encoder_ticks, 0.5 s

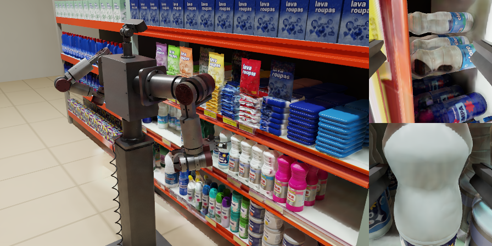R joints 97 -88 -136 -68 90 -57 -66, 421 -211 172, 100 5 -9, 5 -100 -1, 78. L joints 146 100 -86 -123 104 10 -13, 312 457 256, 93 -2 -38, -38 0 -93, 82. Camera -766 -1443 892, 55 76 -34, 81 -59 0
3153,1048,498,1272,3075,1401,1293,78,3715,3183,1072,646,3227,2164,1894,82

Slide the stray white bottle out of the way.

3119,1050,485,1249,3064,1385,1293,79,3715,3183,1072,646,3227,2164,1894,82
